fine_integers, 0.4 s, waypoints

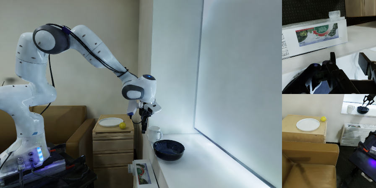R 465 -363 382, 23 26 -94, 77 54 34, 46. Camera -205 -846 709, 79 60 -13, 60 -80 1
46464,-36281,38221,13773,26761,5201,4561

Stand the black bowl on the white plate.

43123,-53539,37671,13797,26598,3944,4618
